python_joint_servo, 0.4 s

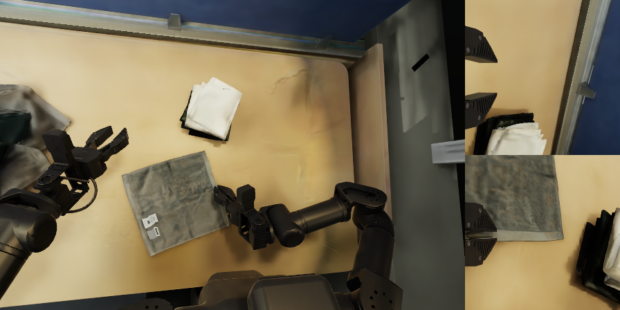R joints -59 -42 110 -138 -98 -9 -72, 270 13 33, 45 33 -83, 30 -93 -21, 9. L joints -39 106 -59 -124 113 14 1, 450 340 175, 65 -38 -66, -16 -91 37, 42. Camera 306 215 1018, 9 -25 -96, -2 -97 25
right.servo_j([-1.023, -0.730, 1.914, -2.404, -1.703, -0.156, -1.255])
right.gripper.move(0.009)
left.servo_j([-0.689, 1.859, -1.036, -2.161, 1.978, 0.252, 0.012])
left.gripper.move(0.042)

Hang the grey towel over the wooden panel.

right.servo_j([-1.033, -0.914, 1.918, -2.577, -1.663, -0.198, -1.315])
right.gripper.move(0.000)
left.gripper.move(0.043)
